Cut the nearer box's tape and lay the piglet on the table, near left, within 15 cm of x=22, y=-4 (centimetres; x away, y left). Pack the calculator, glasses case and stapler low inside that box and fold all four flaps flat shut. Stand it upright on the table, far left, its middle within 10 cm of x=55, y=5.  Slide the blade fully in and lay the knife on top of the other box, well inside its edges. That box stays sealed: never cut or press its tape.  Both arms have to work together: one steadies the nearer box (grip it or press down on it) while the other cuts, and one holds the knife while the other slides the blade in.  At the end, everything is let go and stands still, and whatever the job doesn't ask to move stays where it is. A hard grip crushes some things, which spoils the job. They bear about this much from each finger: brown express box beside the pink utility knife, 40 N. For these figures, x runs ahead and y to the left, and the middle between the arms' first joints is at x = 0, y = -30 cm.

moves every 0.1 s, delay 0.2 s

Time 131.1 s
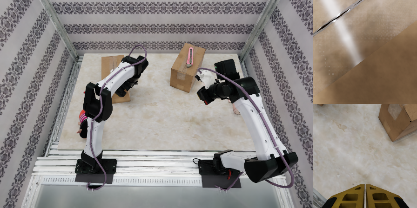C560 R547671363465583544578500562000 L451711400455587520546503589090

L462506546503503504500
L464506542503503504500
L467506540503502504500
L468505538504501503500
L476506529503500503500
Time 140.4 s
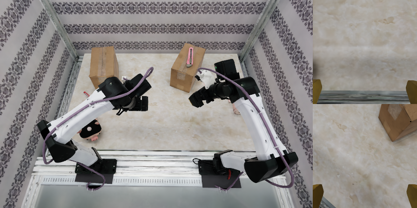C560 R547671363465583544578500562092 L473677351498592540600502500091

done
